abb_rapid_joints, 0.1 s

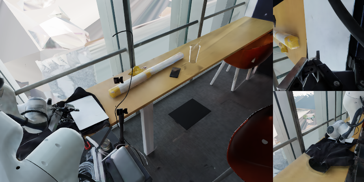R joints 30 54 -31 -110 -48 143 51, 569 -152 52, 2 -78 -63, -1 63 -78, 58. Camera -299 -121 863, 65 -39 -66, -57 -82 -7
MoveAbsJ [29.9,53.6,-31.1,-110.3,-48.1,143.2,50.7], vmax, fine, tool0;
g_MoveTo 57.5;

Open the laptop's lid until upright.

MoveAbsJ [29.9,53.7,-30.9,-110.1,-48.0,143.0,50.5], vmax, fine, tool0;
g_MoveTo 57.3;
